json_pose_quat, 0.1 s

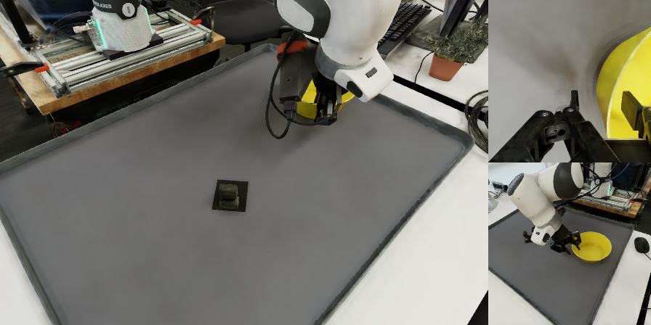R 598 156 48, -30 29 -91, -64 65 42, 47. Camera 920 -354 475, -52 46 -72, 66 75 1
{"arm": {"position": [0.598, 0.156, 0.048], "rotation": [0.088, 0.372, -0.903, -0.195], "gripper": 0.047}}

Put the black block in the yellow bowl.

{"arm": {"position": [0.598, 0.156, 0.054], "rotation": [0.085, 0.373, -0.903, -0.198], "gripper": 0.046}}
